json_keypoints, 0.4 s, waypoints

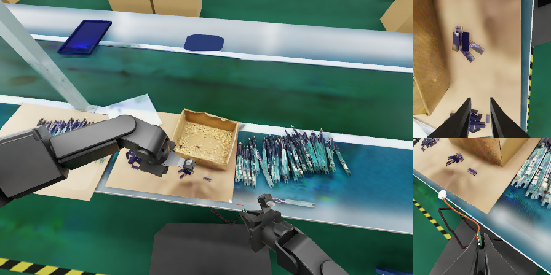R 287 -83 45, 53 53 -66, 48 -83 -29, 6. L 420 161 74, 2 1 -100, -96 29 -1, 23. Base. Camera 218 27 620, 49 0 -87, 2 -100 0
{"right": {"points": [223.9, -146.2, 124.5, 280.9, -71.8, 48.5, 293.3, -93.5, 41.0]}, "left": {"points": [417.9, 159.8, 193.8, 399.5, 167.6, 73.5, 440.5, 155.3, 74.1]}, "base": [0.0, 0.0, 0.000]}

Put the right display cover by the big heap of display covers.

{"right": {"points": [223.9, -146.1, 124.5, 282.4, -74.2, 47.8, 292.0, -90.8, 42.1]}, "left": {"points": [392.9, 33.8, 181.4, 372.6, 35.9, 61.2, 414.5, 24.9, 61.7]}, "base": [-0.1, 0.0, -0.001]}
